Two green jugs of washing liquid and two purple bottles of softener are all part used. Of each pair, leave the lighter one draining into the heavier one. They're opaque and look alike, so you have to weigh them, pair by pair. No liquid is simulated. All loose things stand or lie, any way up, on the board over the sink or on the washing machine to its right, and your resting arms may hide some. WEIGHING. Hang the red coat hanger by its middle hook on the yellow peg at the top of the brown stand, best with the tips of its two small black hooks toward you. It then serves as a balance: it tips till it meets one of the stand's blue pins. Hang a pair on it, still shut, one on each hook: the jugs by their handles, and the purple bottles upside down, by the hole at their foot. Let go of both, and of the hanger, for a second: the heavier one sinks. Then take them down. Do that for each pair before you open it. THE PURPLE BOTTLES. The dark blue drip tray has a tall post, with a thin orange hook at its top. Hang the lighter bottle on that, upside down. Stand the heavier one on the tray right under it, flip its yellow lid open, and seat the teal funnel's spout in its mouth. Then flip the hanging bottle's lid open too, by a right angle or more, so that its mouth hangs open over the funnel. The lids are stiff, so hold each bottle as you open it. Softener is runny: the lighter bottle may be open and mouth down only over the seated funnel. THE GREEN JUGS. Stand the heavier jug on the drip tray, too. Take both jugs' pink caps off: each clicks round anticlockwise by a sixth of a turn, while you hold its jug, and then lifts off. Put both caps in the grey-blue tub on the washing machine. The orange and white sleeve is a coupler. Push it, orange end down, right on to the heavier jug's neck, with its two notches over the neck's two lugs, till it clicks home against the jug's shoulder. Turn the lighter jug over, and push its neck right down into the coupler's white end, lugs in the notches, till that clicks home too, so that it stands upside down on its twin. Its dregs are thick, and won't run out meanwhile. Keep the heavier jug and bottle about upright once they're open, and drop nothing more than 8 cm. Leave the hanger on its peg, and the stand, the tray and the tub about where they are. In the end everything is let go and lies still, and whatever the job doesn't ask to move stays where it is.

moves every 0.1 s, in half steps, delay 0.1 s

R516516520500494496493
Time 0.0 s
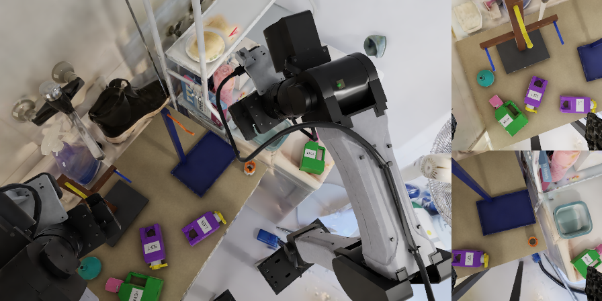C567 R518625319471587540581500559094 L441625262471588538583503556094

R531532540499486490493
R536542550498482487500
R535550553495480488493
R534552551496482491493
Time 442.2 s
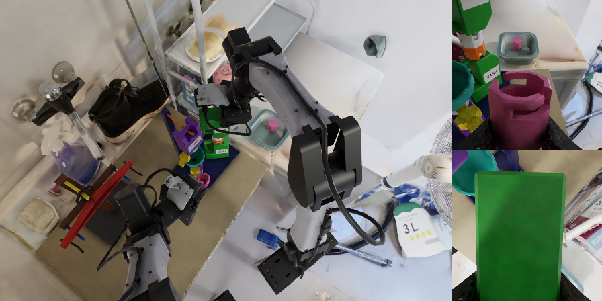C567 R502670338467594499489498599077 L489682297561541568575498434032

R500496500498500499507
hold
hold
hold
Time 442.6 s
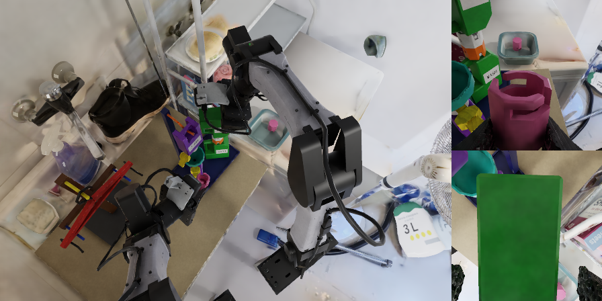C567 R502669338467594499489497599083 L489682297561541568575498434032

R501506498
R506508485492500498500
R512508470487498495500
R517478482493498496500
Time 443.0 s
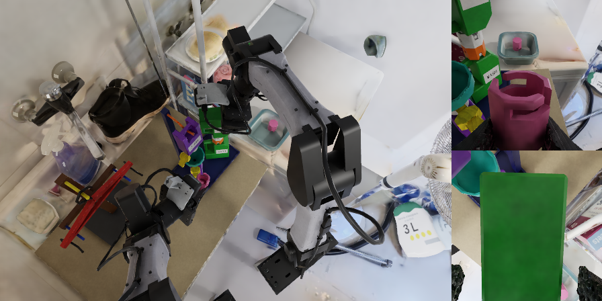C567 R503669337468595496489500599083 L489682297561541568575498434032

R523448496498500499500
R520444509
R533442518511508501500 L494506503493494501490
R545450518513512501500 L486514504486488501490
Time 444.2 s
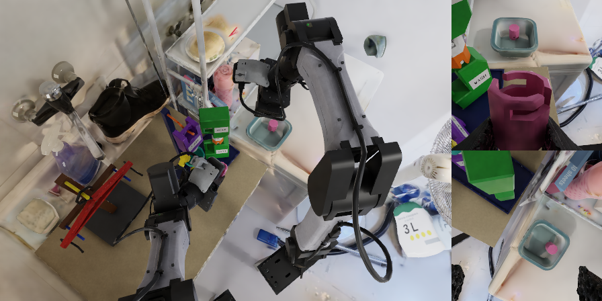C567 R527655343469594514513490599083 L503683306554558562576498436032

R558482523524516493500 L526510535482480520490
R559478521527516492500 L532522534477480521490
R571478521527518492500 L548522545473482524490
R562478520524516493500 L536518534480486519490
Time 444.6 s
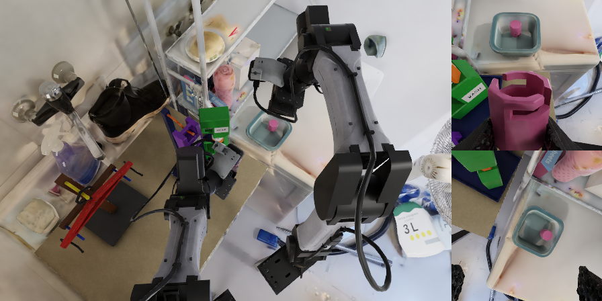C567 R534655344470593520521486597083 L510683311547565559578500438032

R556478522525514491500 L527526533479484518490
R555482521525514491500 L529534534478482520490
R565480520525516491500 L539536549476484523490
R556478519523514492500 L534526533482488520490
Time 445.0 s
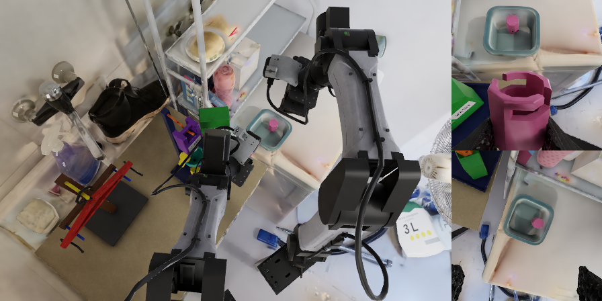C567 R542654346473592527529481594083 L519685318541573554579500439032

R550480521524512490500 L524526536483484518490
R547482519521512491500 L517528544484482516490
R554482518524514490500 L525532562484480516490
R547480514521512491500 L521528541488484514490
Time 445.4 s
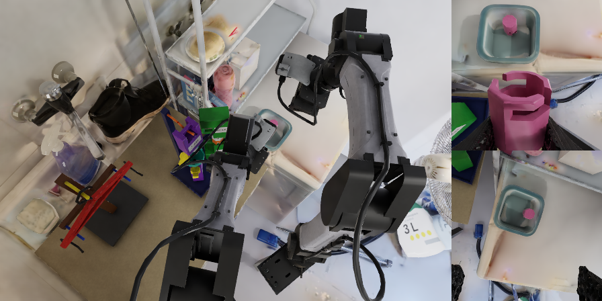C567 R550654348476591533536477591083 L527688328535580550581501441032

R542482514522512489500 L515526543488484514490
R541480516522510489500 L508526552491480513490
R549482515522512489500 L513526576493478512490
R541480516519510490500 L507526550494482511490
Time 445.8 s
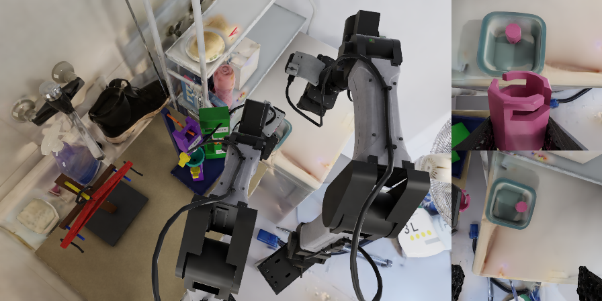C567 R555654348478590537540474588083 L532691338530582549584502445032

R538480514519510490500 L503530548492480510490
R538478514519510490500 L497532555492478510490
R541478513522512489500 L501532573495476509490
R542478514522512489500 L499544572493474508490
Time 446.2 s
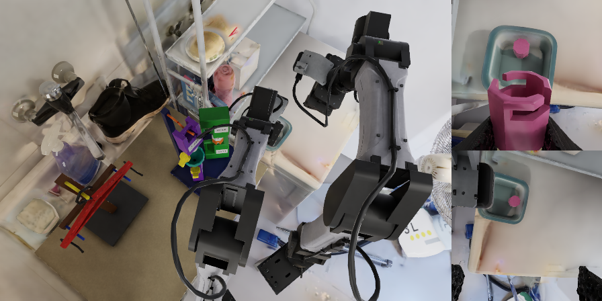C567 R560654349480590539544472585083 L535694349527582550587502451032

R541478513519510490500 L498554565489474508490
R537476516519510490500 L496554553489476508490
R533478514519508490500 L501558548493478505490
R530478512519508490500 L506562547495478504490
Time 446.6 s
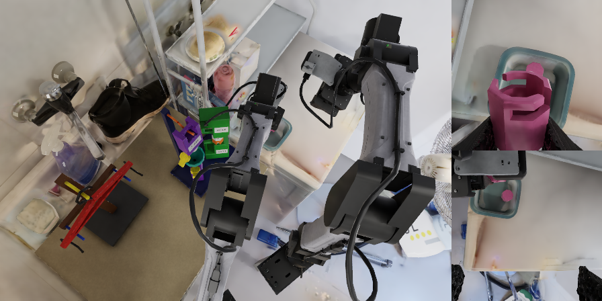C567 R563654350482589542547470583083 L537699360523583551591501458032

R528478511517508489500 L511558547499480502490
R522478510516506491500 L506576526495486504490
R518478510516504491500 L495590504492488507490
R516478509516504491500 L491596495491490509490
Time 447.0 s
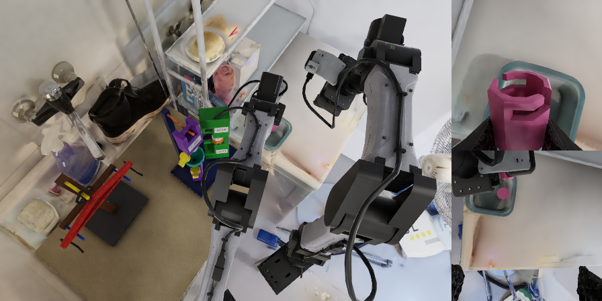C567 R565654350483589543548469582083 L539710366522583551593498463032

R516478509516504491500 L490598497495492509490
R514478508515504490500 L492594502500494509490
R514478508515504490500 L493588508503494506490
R514478508514504492500 L493590508503494506490
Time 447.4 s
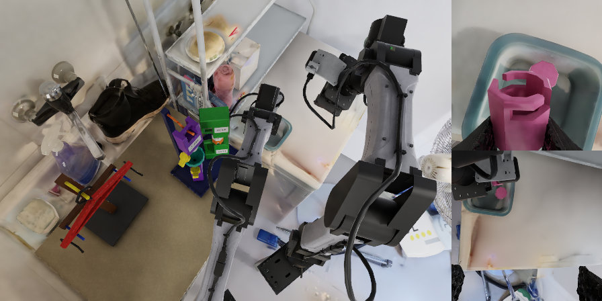C567 R566653350485588546548466581083 L538724364520587546593498464032

R511486509510502494500 L493578508503494506490
R508496507505502496500 L493564508503494506490
R504502505 L494532515508494507490
L497506521511494506490
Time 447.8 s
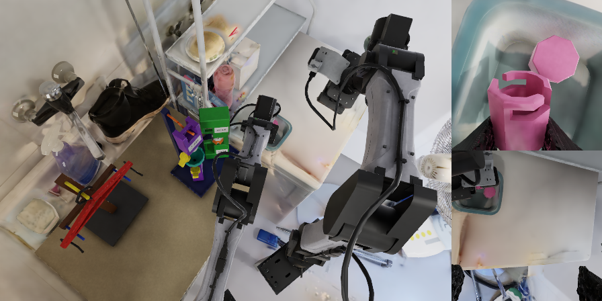C567 R567651351488586550548461579083 L538735362519589542593497464032

L496494523511494504517
R498504499 L496496520511494506517
R496502500 L496500516509494505516
R496502498 L495502513508494507500
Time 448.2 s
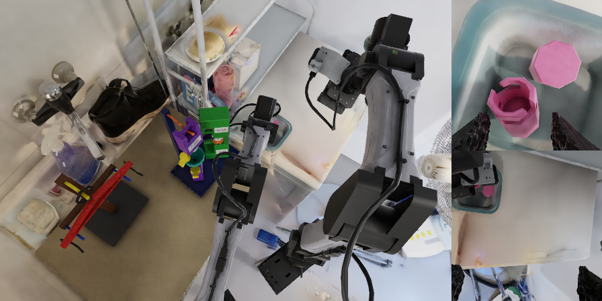C567 R568651351489586550548461578083 L538735363519588544593498464048

R498502499 L496502511506494506500
L499504506503496504500
L498508499
L497510494
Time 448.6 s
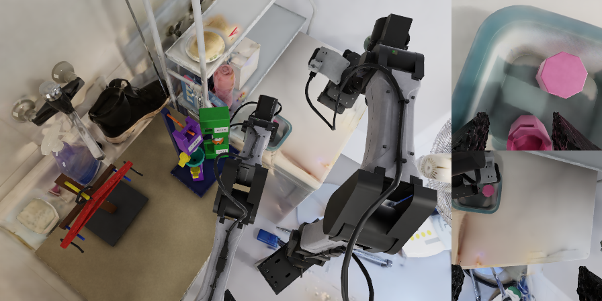C567 R568651351489586550548461578083 L538735365516587547594501466048

L498482492
L497462489
L498448487
L498448487
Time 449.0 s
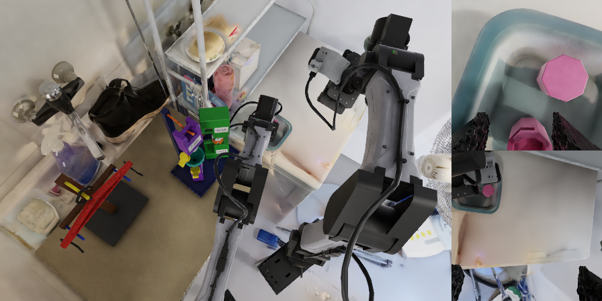C567 R568651351489586550548461578083 L537735365516586548594501466048

L498430492
L499420493
L498414495
L500414496
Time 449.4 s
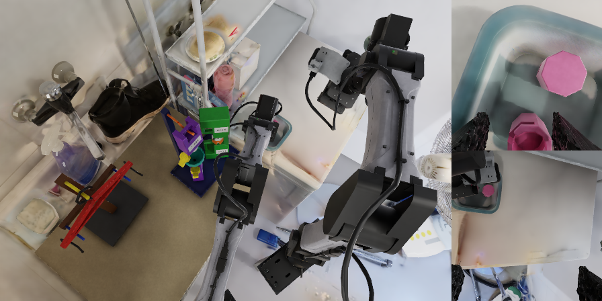C567 R568651351489586550548461578083 L537732364516587547594501466048

L498418495
L499424493
L500424496
L500420496
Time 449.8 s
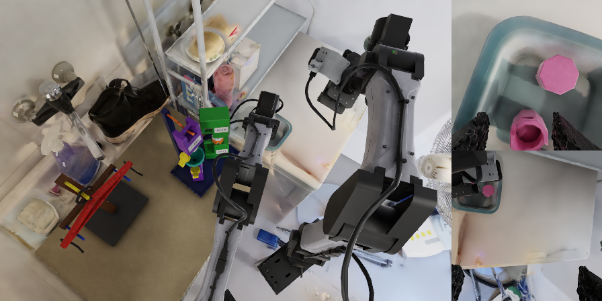C567 R568651351489586550548461578083 L537730364515587546594501466048

L501420498
L502420501
L503422504
L503424504
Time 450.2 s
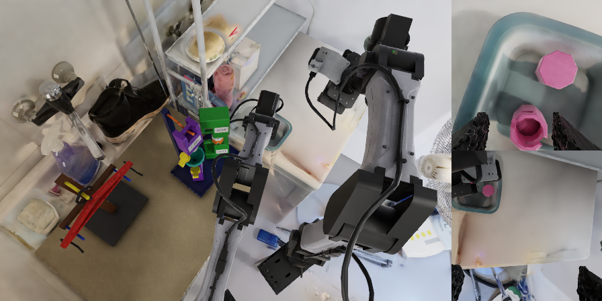C567 R568651351489586550548461578083 L537729363515588545594501466048

L503424504
L503426504505500498500
L504426505505500498500
L504432505
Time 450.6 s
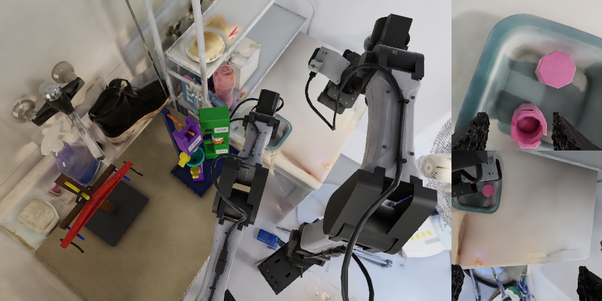C567 R568651351489586550548461578083 L537725364515587546594501466048

L500456500
L497488494
L495514488
L496526486493500501500
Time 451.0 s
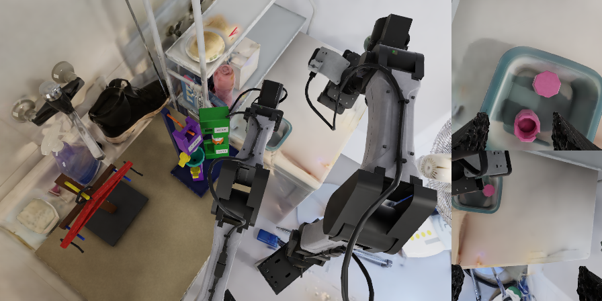C567 R568651351488586550548461578083 L538717365516586549594502466048

L498518492
L498510499
L500508500
L499508502
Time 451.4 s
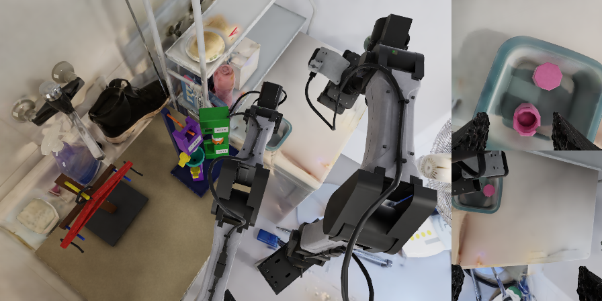C567 R568651351488586550548461579083 L537718364515587547594501466048

L500508500
L499508502
L499508502
L499508502
L497508501
L499508502
L499508502
L500506500
L499506502
L500508500
L501466478497502501500
L501426453
L499382436497504501500
L506364464506504497500
L517326477516504493500
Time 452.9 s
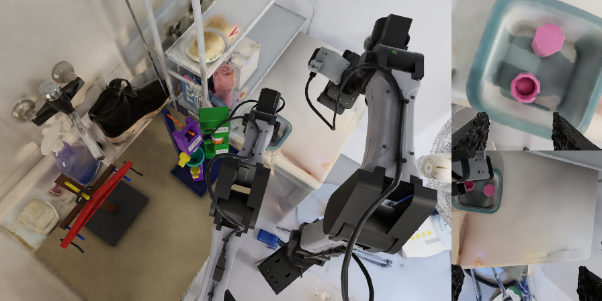C567 R568651351488586550548461579083 L535715355514590541594501466048

L511328463516504493500
L503338436510504494500
L492336432510502494500
L484330434514502492500
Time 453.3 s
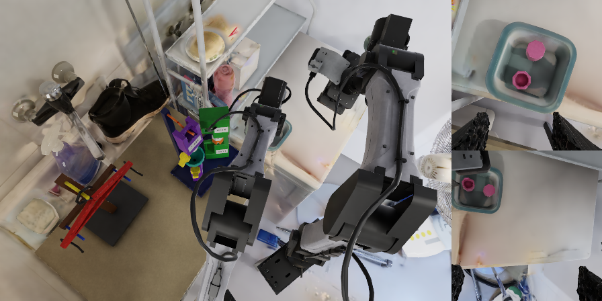C567 R568651351488586550548461579083 L535693350516587547594501466048

L469334437516498491500
L453342435516496491500
L439352437516492493500
L422360439517488494500
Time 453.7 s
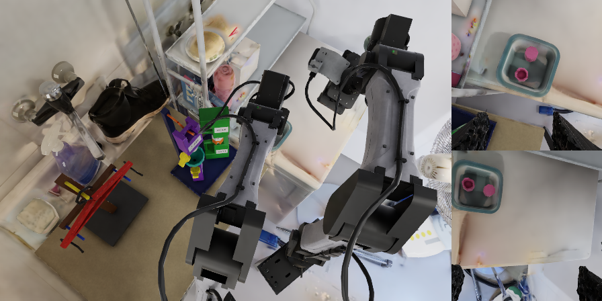C567 R568651351488586550548461579083 L531671342518582555594501467048

L409368436517486494500
L406376430517484494500
L405382425519484495500
L405390420518482496500
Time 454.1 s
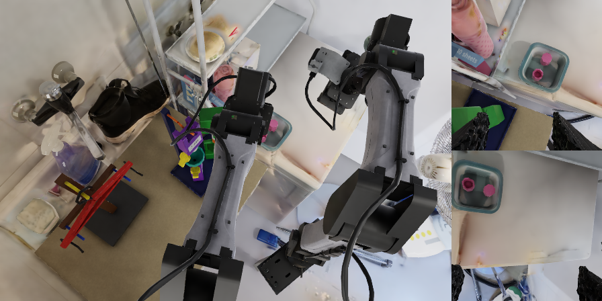C567 R568651351488586550548461579083 L516653334515576563597501476048

L413410422515484497500
L423428428514486499500
L431446430512486500500
L455464445507492499500
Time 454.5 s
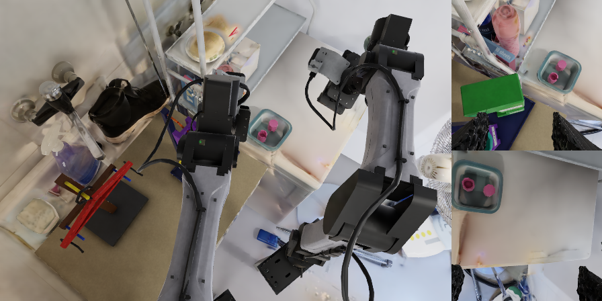C567 R568651351488586550548461579083 L504642326509571570599502485048

L451472443507490499500
L443476439507488499500
L430480427509484500500
L449472444509488500500
